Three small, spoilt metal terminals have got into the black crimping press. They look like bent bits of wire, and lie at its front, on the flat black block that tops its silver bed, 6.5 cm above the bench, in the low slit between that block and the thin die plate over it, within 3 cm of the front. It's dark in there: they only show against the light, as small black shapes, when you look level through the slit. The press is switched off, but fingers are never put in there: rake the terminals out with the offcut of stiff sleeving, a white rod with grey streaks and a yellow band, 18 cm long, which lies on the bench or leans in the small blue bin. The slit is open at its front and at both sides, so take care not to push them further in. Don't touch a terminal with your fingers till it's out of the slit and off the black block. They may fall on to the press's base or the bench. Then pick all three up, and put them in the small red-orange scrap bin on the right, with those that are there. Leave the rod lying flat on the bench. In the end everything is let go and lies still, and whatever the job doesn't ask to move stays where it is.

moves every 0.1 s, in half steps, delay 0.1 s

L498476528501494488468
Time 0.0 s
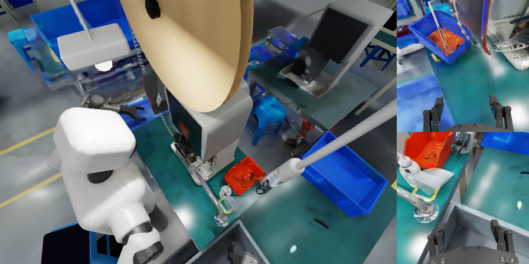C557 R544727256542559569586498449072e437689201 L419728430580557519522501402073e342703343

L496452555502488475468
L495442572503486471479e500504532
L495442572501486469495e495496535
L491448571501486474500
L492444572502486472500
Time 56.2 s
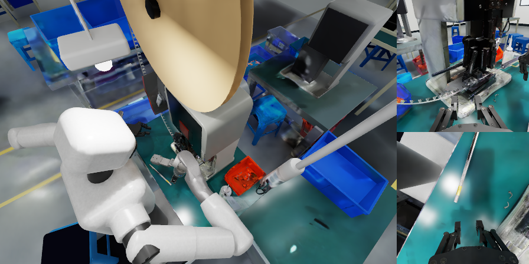C557 R468743335476596511535498594025e528677263 L435719394599507490490499401026e323667352

R486534542497474486500e492490584
R485546558496466478500e481482618
R493554568494460469500e467470635
R502554572494456462500e454462640
R517546572496456456500e441456631
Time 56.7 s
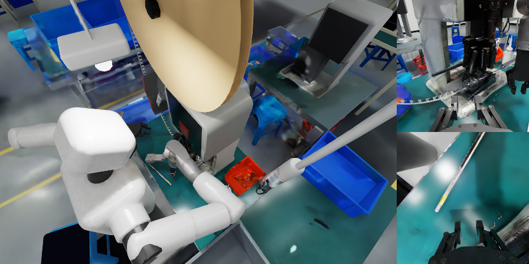C557 R465753348491600503508497600025e523673286 L435719394599507490490499401026e323667352

R525534567499460456500e438456610
R526520558501468462500e444462583
R520508538500482476500e462474549
R510502517499494490500e484488520
R504500505
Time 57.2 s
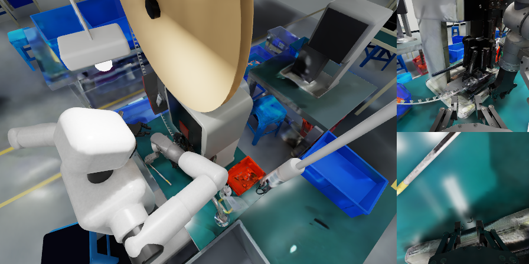C557 R470759361520598504482500598025e511665308 L435719394599507490490499401026e323667352

hold
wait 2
R503502499501496498500
R506504499501494498500
R507506497499494497500
R508506498499496497500e496476509
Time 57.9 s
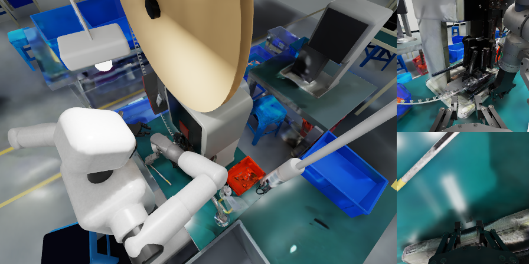C557 R470760361521598505479500598025e511664308 L435719394599507490490499401026e323667352

R506504499e495474511
R511502502502496497500
R507504500502494497500
R507506497499494497500
R507506497499494497500
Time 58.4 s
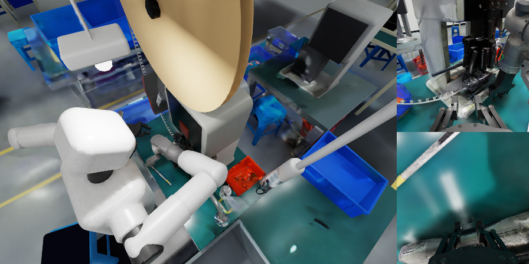C557 R472761361522597506475500597025e510661310 L435719394599507490490499401026e323667352

R504504501
R503504499
R502506501e497490505
R500508500e497492505
R502504501
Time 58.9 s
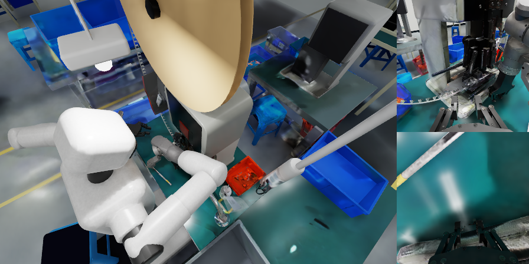C557 R472763361523597506473500596025e510660310 L435719394599507490490499401026e323667352

R500500500
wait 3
R500504500500500500491
R500506500500500500491
R500508500500500500493
R500510500500500500492
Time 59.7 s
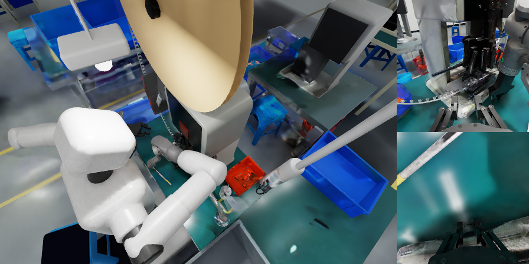C557 R473763361523597506473500596018e509660310 L435719394599507490490499401026e323667352

R500510500500500500493
R500508500500500500486
R500502500500500500490
R500500500500500500493
R501500498502500501493
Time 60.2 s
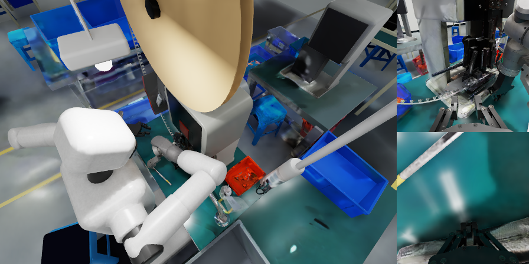C557 R473764361523597506473501596008e509660310 L435719394599507490490499401026e323667352

R501500498502500501493
hold
hold
hold
R477470484505492511493
R454440469513482521493
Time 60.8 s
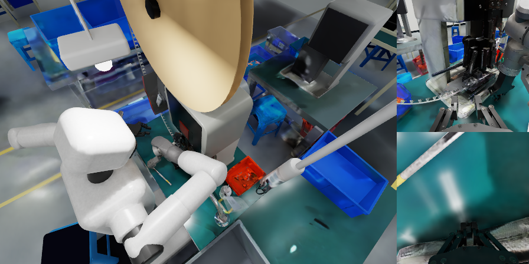C557 R472763360522597507472499596008e511660308 L435719394599507490490499401026e323667352

R463430451510486531493
R482434437503494536493
R505434436501502537493
R514432440501504537493
R531428446503506536493e549470362
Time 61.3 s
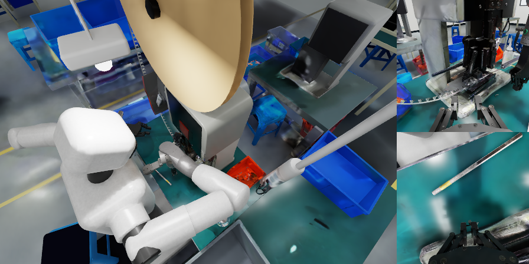C557 R466747346492599512468486594008e526655286 L435719394599507490490499401026e323667352

R540424452506508533493e534468356
R557418459510512528493
R563416460511512527493
R571416466513510521493
R577418468515510517493
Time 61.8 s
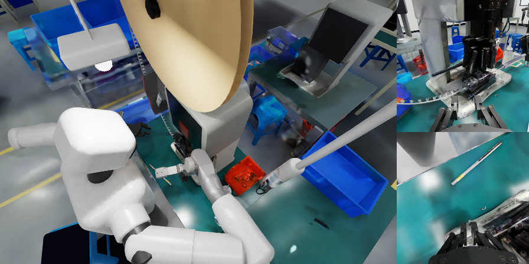C557 R478727333466592519480473594008e532649250 L435719394599507490490499401026e323667352

R581418470517510511493
R585420470517510507493
R585420470518508502493
R588422470519508501493
R554452484512506501493
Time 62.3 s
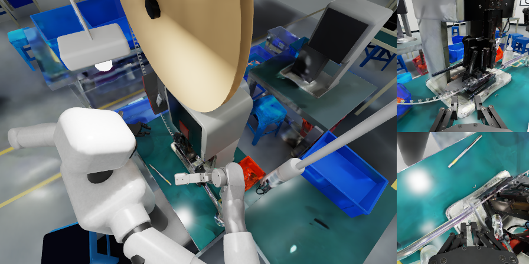C557 R497707325460585534489458590008e525646224 L435719394599507490490499401026e323667352

R522484496
hold
Re498490499
R507500504500502500493e502500501
R528506519500510500493e507510512
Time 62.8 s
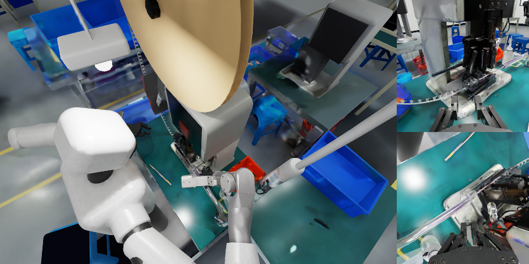C557 R502703324461584538491455589008e522646220 L435719394599507490490499401026e323667352

R556520535497520501493e515516524
R581532552498530503493e521522536
R601544565497536505493e525532546
R614562567496542507493e526542554
R619578566494548508493e522554556
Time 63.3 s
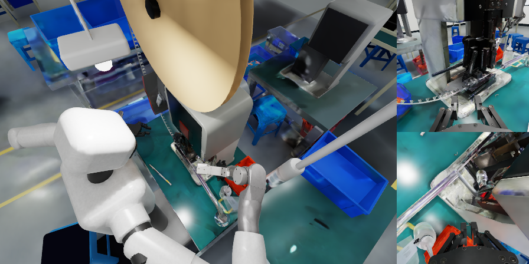C557 R522710335470584545514457589008e526652227 L435719394599507490490499401026e323667352

R620596554493552510493e515564556
R612610542492552512493e509572554
R600624524490552515493e501576552
R583632510487550515493e495574547
R564630495486546514493e488570540
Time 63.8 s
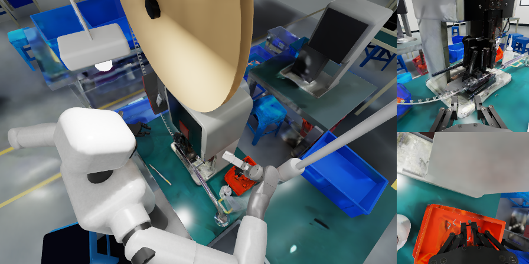C557 R551736346484585550556466576008e529667240 L435719394599507490490499401026e323667352

R543616486487538513493e486560532
R527594482491528510493e487546520
R513558487494516506493e491528513
R503524495496506502493e497510505
R501504503
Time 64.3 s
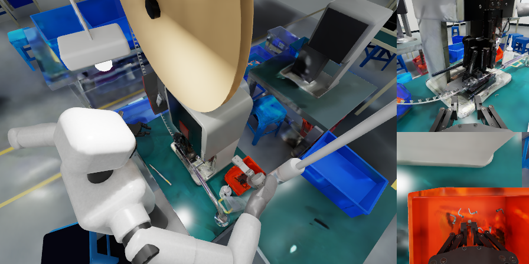C557 R560758343489589545576478561008e526679247 L435719394599507490490499401026e323667352

hold
hold
hold
hold
hold
hold
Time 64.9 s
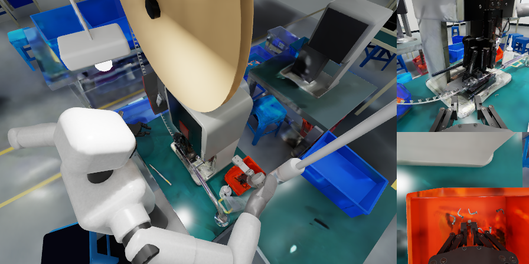C557 R560758343489589545577478561008e526679247 L435719394599507490490499401026e323667352

hold
R500498500501500498519
R500496500501500498519
R501494498500500500516
R501494498
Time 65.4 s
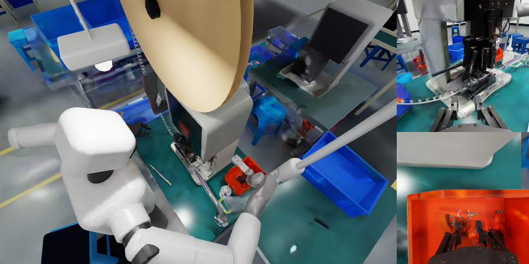C557 R560758343490589545576478561024e526679246 L435719394599507490490499401026e323667352

R488458507506494499500
R474424514512488496500
R462404510515484496500
R454404500513480495500
R446408490509478494500
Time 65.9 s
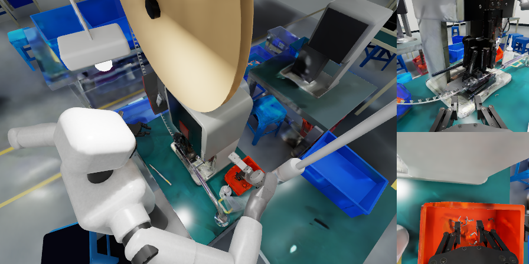C557 R553744345486585551570472566026e527675241 L435719394599507490490499401026e323667352

R441410484507476493500
R437416475504476493500
R437420468504476493500
R435424464504480491500
R433426460502482489500e487450448
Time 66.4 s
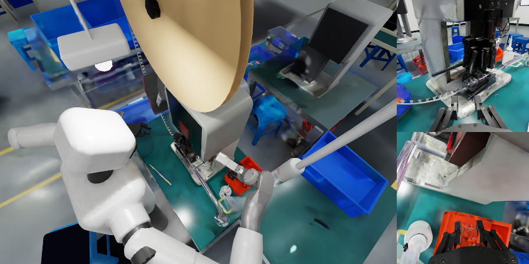C557 R537723339480584551553466577026e525667229 L435719394599507490490499401026e323667352

R430426457502486489500e481448446
R435428456503492488500
R431428459503500488500
R430428460505508486500
R457456478504506491500
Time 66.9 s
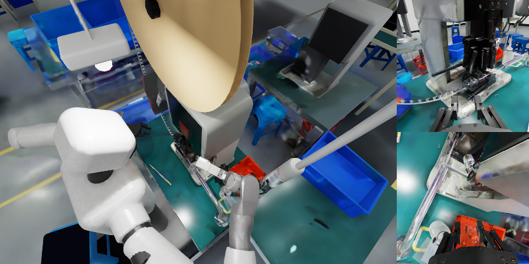C557 R519705329484584552546460579026e520658217 L435719394599507490490499401026e323667352

R487486494
hold
hold
R497508505500498500500e504502505
R479538517494494501500e517512526
R451574530486488503500e535528555
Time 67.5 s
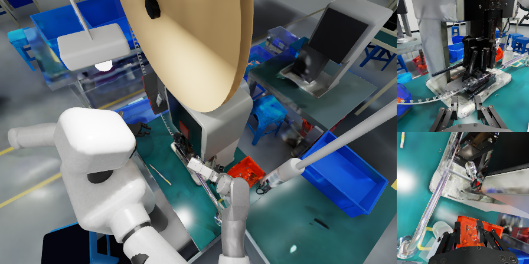C557 R515703328487584552545458579026e519656215 L435719394599507490490499401026e323667352

R422604537481482507500e545540581
R399620538477478506500e544548600
R387624532477476502500e539550611
R379614522478472500500e526548612
R387598513482472498500e516544602
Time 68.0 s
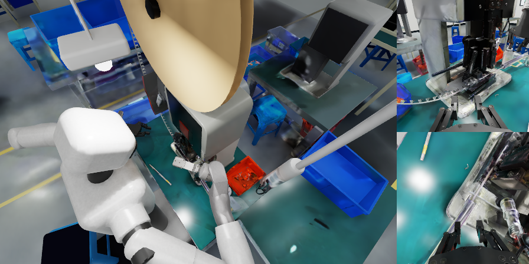C557 R494729336479591534531473591026e528666235 L435719394599507490490499401026e323667352

R409574506486478495500e506536584
R441546501492486497500e501522552
R474520499497494501500e499510519
R496506499
hold
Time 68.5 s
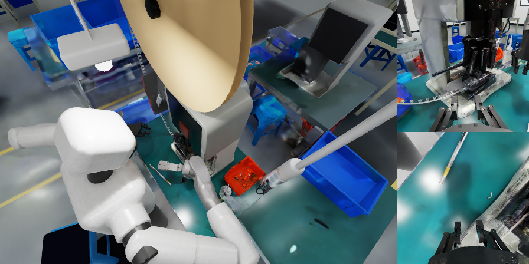C557 R479742338477594524518480596026e529672251 L435719394599507490490499401026e323667352

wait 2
R496504507501494496500e501498513
R484514523502478489500e504496544
R470526540505456482500e505488585
R464538550505438472500e500476618
R467546553505426460500e490462640
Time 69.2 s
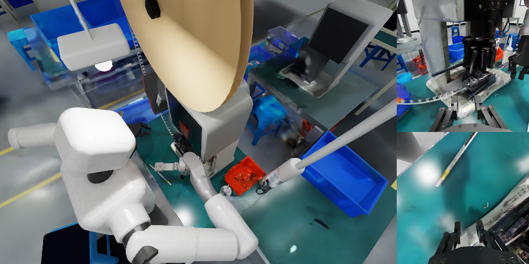C557 R475746343481596522495477597026e529670262 L435719394599507490490499401026e323667352

R481550550502420453500e475450647
R500550543499422448500e461442640
R519542539499430448500e453444620
R526530532497444454500e456452591
R523516520498466470500e468468555
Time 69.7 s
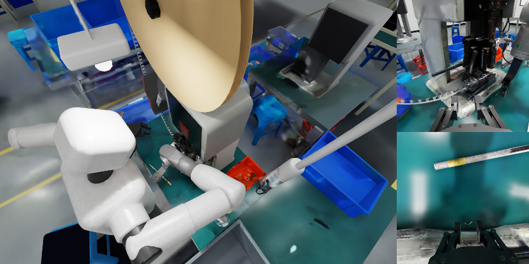C557 R473758355508598518430493571026e523660293 L435719394599507490490499401026e323667352

R512504508499486487500e487486523
R505500503
hold
hold
hold
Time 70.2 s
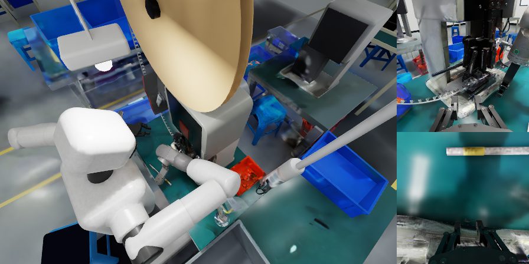C557 R475759356515597519422500563026e519656300 L435719394599507490490499401026e323667352

hold
R502502501
R502506501
R502508501
R500510500
R500510500
R498510499
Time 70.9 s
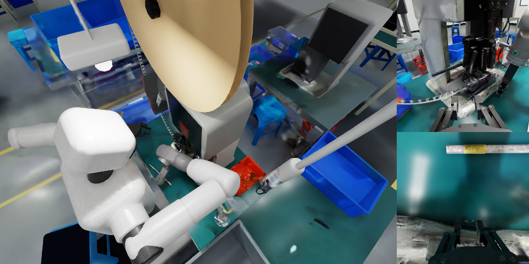C557 R476761357516597519422500563026e519657300 L435719394599507490490499401026e323667352

R498510499
R498510499
R500508500
R498506499
R498508499
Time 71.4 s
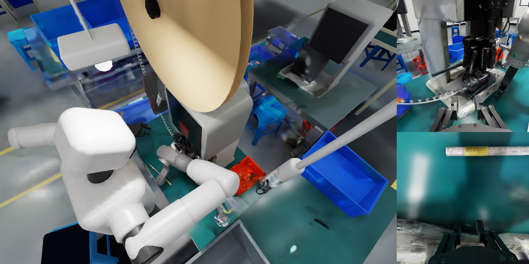C557 R476762357516597519422500563026e519658300 L435719394599507490490499401026e323667352

R498510499
R498510499
R500500500
hold
R500498500
hold
R500502500500500500489
R501506498500500500489
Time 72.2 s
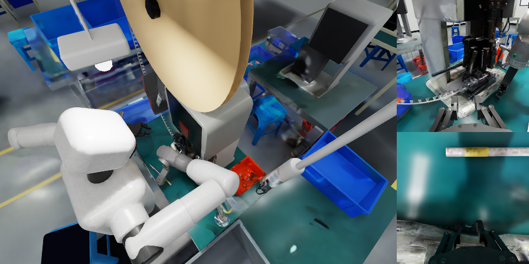C557 R476763357516597519422500563024e519658300 L435719394599507490490499401026e323667352

R500510500500500500493
R498508499500500500494
R498508499500500500495
R498508499499500502486
R497508498499500502489
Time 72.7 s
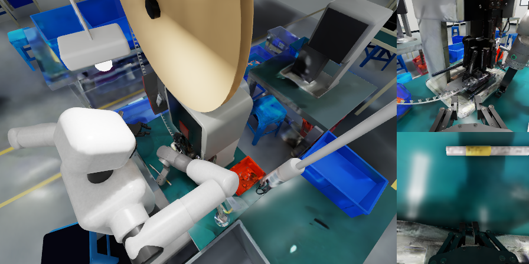C557 R477763357516597519422501563009e519658300 L435719394599507490490499401026e323667352

R498506496499500502494
R496506495499500502494
R496506495499500502494
R496506495
R496506495
R496506495
R496506495
R496506495
R469470474503500517494
R441436451505500532494
R454422443503510536500
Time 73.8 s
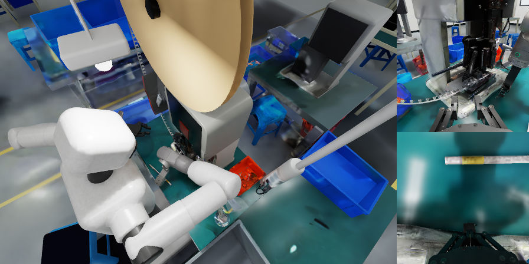C557 R472760354508598520422494562000e521657296 L435719394599507490490499401026e323667352

R471426442498516535500
R489430444494520534500
R499432448493522532500
R511432455494524530500
R515432457493526532500
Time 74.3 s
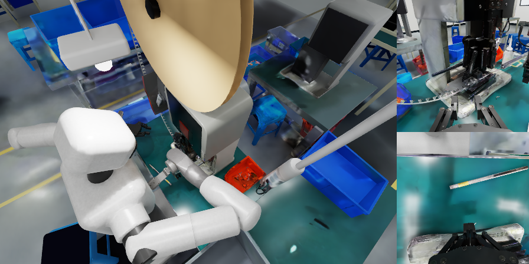C557 R467742339481597516438475574000e531652273 L435719394599507490490499401026e323667352

R524428461494526530500
R530426462495526528500
R543422464498526528500
R551420467501528527500
R563418468503528524500
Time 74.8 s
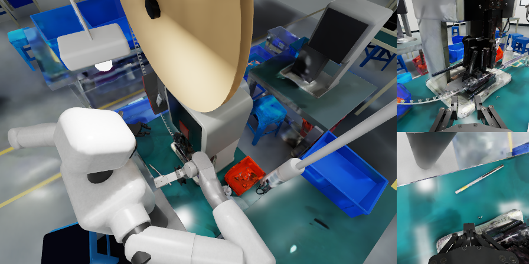C557 R473723329459589518464466587000e531648245 L435719394599507490490499401026e323667352

R570416468507526522500e461478389
R581416470510524517500e453482394
R587420467512524511500
R556452482508516506500
R522484496504506501500
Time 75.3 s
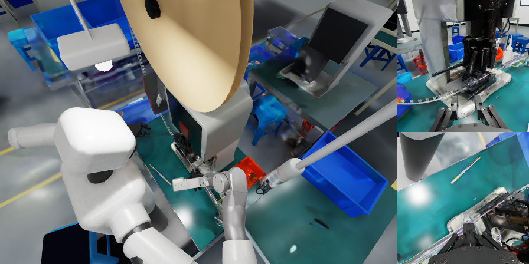C557 R490704320450580533488456589000e522645220 L435719394599507490490499401026e323667352

hold
hold
hold
R500500500500500500526
R500500500500500500526
R500500500500500500520
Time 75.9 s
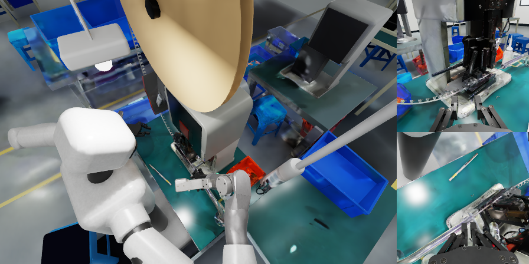C557 R491703320450580534489455589014e521645218 L435719394599507490490499401026e323667352

hold
hold
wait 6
R497512501497500498500e504502508
R491546503487496491500e519508532
R476586508478490483500e537522566
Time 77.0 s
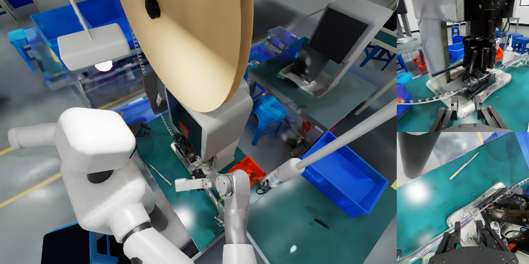C557 R492705320452582532488457590025e522647221 L435719394599507490490499401026e323667352

R456610516474486478500e546540593
R433612527480484477500e543564611
R413600543491484482500e530586617
R395578552501486488500e512598612
R390554556507492493500e496598599
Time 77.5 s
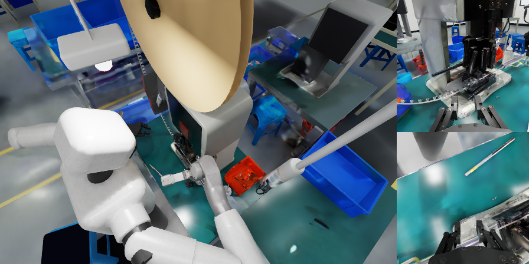C557 R481730328470594517472474593025e531659243 L435719394599507490490499401026e323667352

R400530548510496499500e487584576
R429514530507498504500e486556546
R466504511e492524519
R489502502
hold
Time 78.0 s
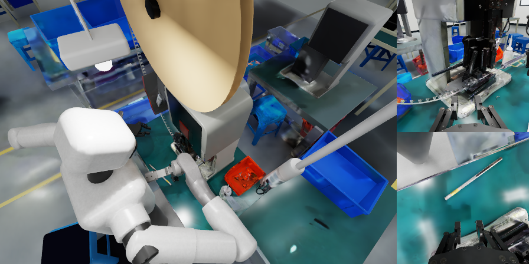C557 R465736337471593521469470590025e529674258 L435719394599507490490499401026e323667352

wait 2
R497508505499496497500e499500512
R498526521503484488500e499496540
R502548540504468476500e496490577
R505568554503454466500e489482609
R513578559505446457500e479472624
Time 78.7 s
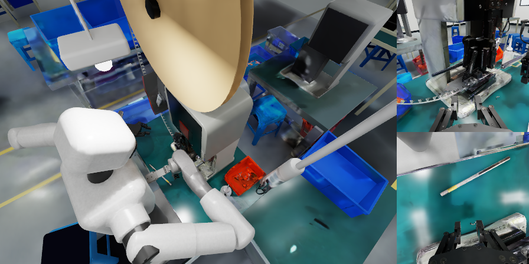C557 R465743343479596519452472583025e528672268 L435719394599507490490499401026e323667352

R526578558505444450500e471464622
R538566555502446451500e464464611
R538548547500456457500e464468589
R529528532500472471500e475478555
R511512512499488487500e489490524
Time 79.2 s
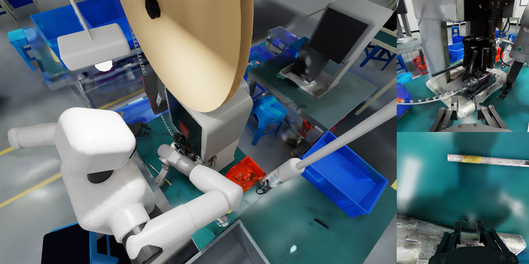C557 R472758357509598519415497553025e522666293 L435719394599507490490499401026e323667352

R503502502
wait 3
R503504499
R502506501
R502508501
R500510500e497486508
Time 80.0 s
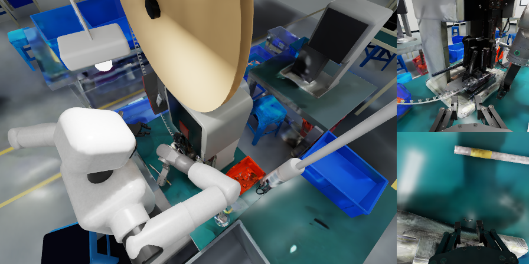C557 R473760358512597519414501550025e520664296 L435719394599507490490499401026e323667352

R500510500e498482511
R505506503
R503506502
R502508501
R500508500
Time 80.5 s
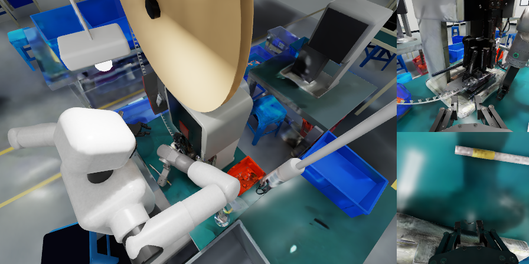C557 R474762358512597519413501550025e520663297 L435719394599507490490499401026e323667352

R497508501
R497508501
R497508501
R498508499
R500500500
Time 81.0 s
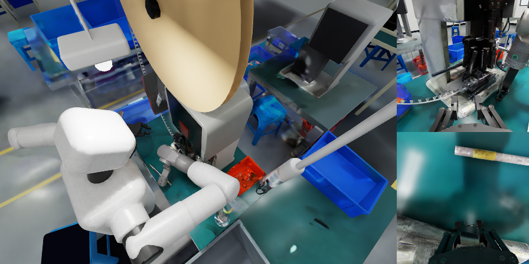C557 R474763358512597519413501550025e520663298 L435719394599507490490499401026e323667352

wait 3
R500504500500500500490
R500508500500500500490
R500510500500500500493
R497508501500500500493
R498510499500500500494
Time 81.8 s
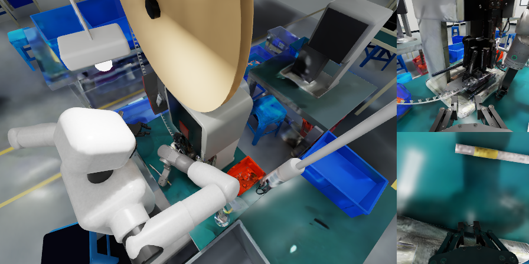C557 R474763359512597519413501550015e520663298 L435719394599507490490499401026e323667352

R497510498500500500487
R495508497499500502489
R496504495499500502492
R496504495499500502492
R496504495499500502492
R496504495
R496504495
R496504495
R496504495
R496504495
R496504495
R494502494
R493502493
R491502489
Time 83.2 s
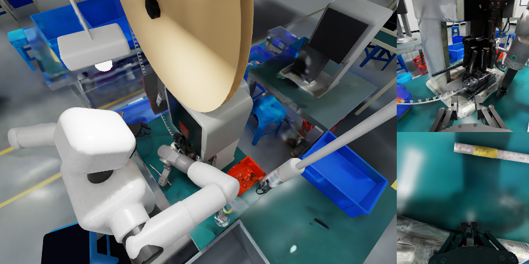C557 R474763359512597520413500550007e519664298 L435719394599507490490499401026e323667352

R492502490498500499495
R492502490498500499495
R490502491500500500496
R490502491
R491502492e497490508
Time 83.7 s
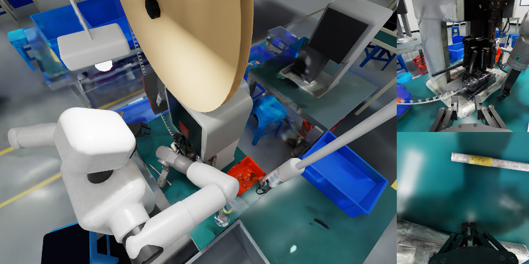C557 R472763357512597520414500550005e519664298 L435719394599507490490499401026e323667352

R493502493e497490508
R493502493
R491502492
R491502492
R491502492
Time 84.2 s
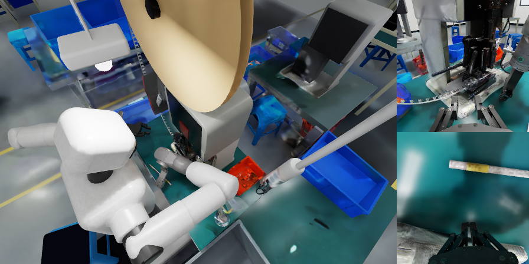C557 R471763356512597520414500550005e519663299 L435719394599507490490499401026e323667352

R493502496
R495502497
R497502498
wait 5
R498502492499516502496
R497502486499532502496
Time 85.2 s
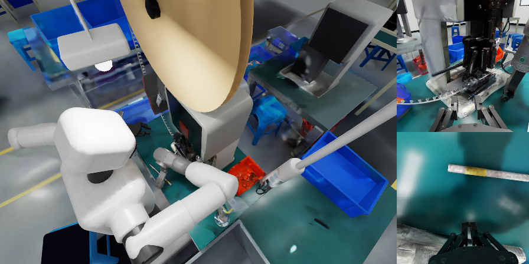C557 R470763356513597520415500552005e519663299 L435719394599507490490499401026e323667352

R497502483497538501496
R497502483497538501496
R495502489499522502496e494490513
R497500491499520502496e494482516
R501500488498524499496
